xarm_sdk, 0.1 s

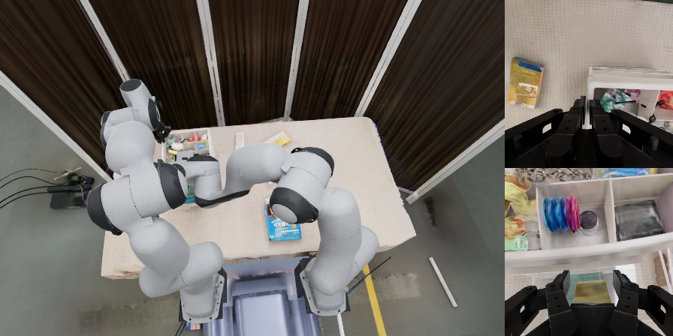R 426 267 151, 46 0 -89, 1 -100 0, 54. L 556 406 241, 2 1 -100, 12 -99 -1, 6. Camera -147 25 1226, 48 -1 -88, -5 -100 -2
right.set_servo_cartesian([425.5, 267.4, 151.5, -179.9, -27.6, 0.2])
right.set_gripper_position(543)
left.set_servo_cartesian([556.0, 405.7, 241.0, -179.5, -1.2, 7.0])
left.set_gripper_position(55)

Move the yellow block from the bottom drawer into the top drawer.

right.set_servo_cartesian([426.8, 266.7, 157.5, -179.7, -28.0, 0.3])
right.set_gripper_position(544)
left.set_servo_cartesian([553.5, 397.7, 234.1, -180.1, -0.2, 7.4])
left.set_gripper_position(0)
